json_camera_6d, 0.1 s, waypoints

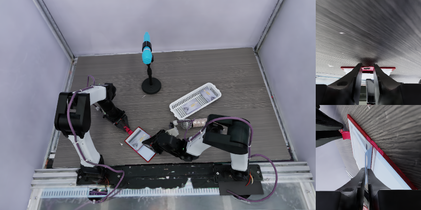R -58 178 982, -64 -18 75, 45 70 56, 3. L -164 114 1033, 30 66 69, 66 -66 36, 19. Camera 953, -5 -51 -86
{"right": {"position": [-0.058, 0.178, 0.982], "rotation": [0.624, -0.692, 0.363, 0.449, 0.698, 0.557], "gripper": 0.003}, "left": {"position": [-0.164, 0.114, 1.033], "rotation": [-0.693, -0.348, 0.632, 0.657, -0.665, 0.355], "gripper": 0.019}}

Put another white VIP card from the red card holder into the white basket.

{"right": {"position": [-0.045, 0.186, 0.974], "rotation": [0.631, -0.687, 0.362, 0.454, 0.704, 0.546], "gripper": 0.000}, "left": {"position": [-0.164, 0.115, 1.031], "rotation": [-0.691, -0.343, 0.636, 0.659, -0.661, 0.360], "gripper": 0.000}}
